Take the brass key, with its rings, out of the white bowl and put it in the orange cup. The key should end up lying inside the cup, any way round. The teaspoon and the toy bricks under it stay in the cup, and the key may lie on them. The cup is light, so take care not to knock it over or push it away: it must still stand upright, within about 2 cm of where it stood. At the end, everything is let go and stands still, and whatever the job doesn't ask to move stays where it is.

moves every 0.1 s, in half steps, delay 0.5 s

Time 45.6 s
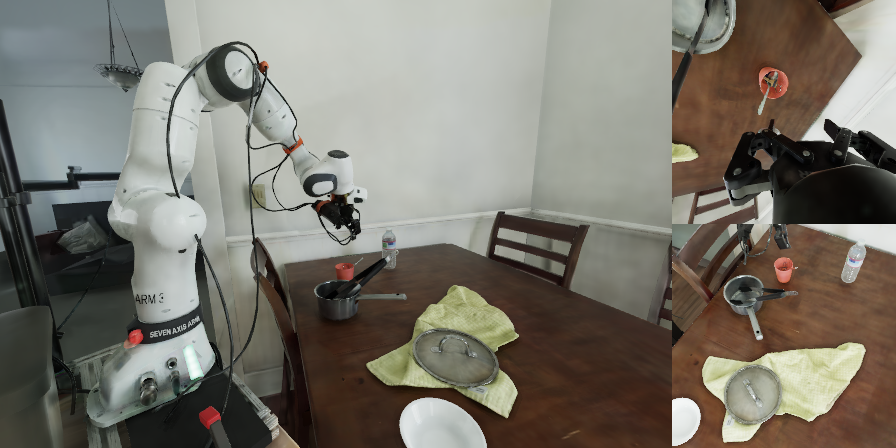C512 R505567515506589545439467573089e432448416

hold
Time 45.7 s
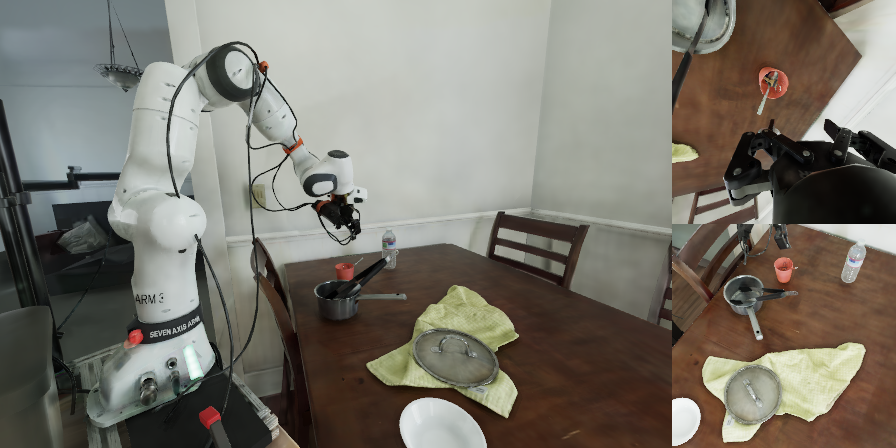C512 R505567515506589545439467573089e432448416

done
